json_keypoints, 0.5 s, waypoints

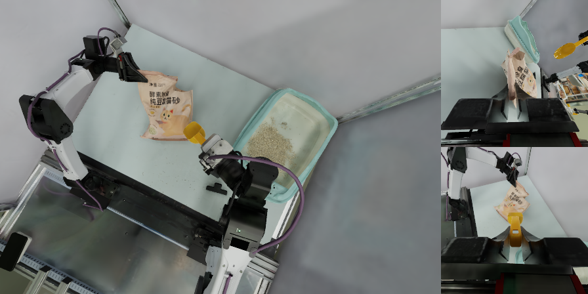R 353 -119 394, 34 88 -32, 94 -35 4, 21. L 515 273 155, 35 -93 -10, -64 -31 70, 11. Camera 313 -176 907, 11 4 -99, 44 -90 1
{"right": {"points": [311.7, -225.3, 432.6, 333.4, -112.1, 393.1, 372.0, -126.5, 394.7]}, "left": {"points": [473.1, 384.7, 166.6, 505.0, 268.0, 165.9, 525.2, 277.8, 143.9]}}

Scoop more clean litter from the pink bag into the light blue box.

{"right": {"points": [312.3, -223.6, 431.4, 343.2, -114.1, 392.1, 362.0, -121.0, 392.8]}, "left": {"points": [484.7, 390.1, 139.7, 520.8, 275.3, 139.2, 532.3, 280.7, 123.8]}}
